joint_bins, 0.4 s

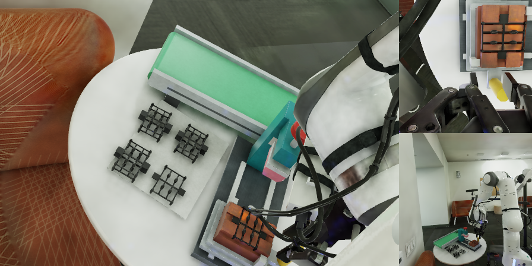R joints -9 6 -43 -156 31 161 47, 241 -319 103, 12 5 -99, 79 -61 6, 37. Camera 0 197 702, 52 -50 -69, -30 -86 40

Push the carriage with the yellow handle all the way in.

111 161 137 143 205 115 48 0
